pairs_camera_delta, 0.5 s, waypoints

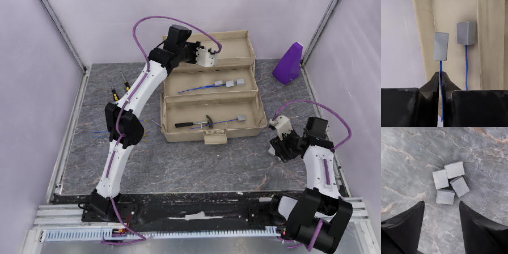R 350 83 932, -26 -5 96, 76 -62 17, 49. L 10 -314 970, 55 -34 76, -6 89 44, 2. Camera 943, -2 -50 -86

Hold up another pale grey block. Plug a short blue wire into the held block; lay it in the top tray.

R: position x=+19 y=+10 z=+11 rotation rx=-2.9 ry=+3.7 rz=+7.0 grip=-1 | L: position x=-8 y=-4 z=+18 rotation rx=+1.2 ry=-3.7 rz=-2.0 grip=-2
